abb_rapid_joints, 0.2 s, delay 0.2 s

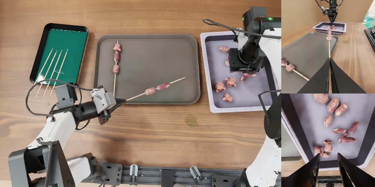R joints 5 121 101 -73 1 2, 393 -217 98, -4 -1 -100, 6 -100 1, 42. L joints 20 77 22 -16 69 70, 236 170 105, 43 -84 -33, -89 -46 0, 3. Camera 32 53 880, 29 7 -95, 11 -99 -4
T_ROB_R: MoveAbsJ [5.4,120.7,101.2,-73.1,1.1,1.6], vmax, fine, tool0;
T_ROB_R: g_MoveTo 42.1;
T_ROB_L: MoveAbsJ [20.4,77.3,22.1,-16.3,68.5,70.2], vmax, fine, tool0;
T_ROB_L: g_MoveTo 2.7;

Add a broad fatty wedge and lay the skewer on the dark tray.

T_ROB_R: MoveAbsJ [5.2,121.0,99.8,-72.4,0.8,1.9], vmax, fine, tool0;
T_ROB_R: g_MoveTo 42.4;
T_ROB_L: g_MoveTo 0.0;
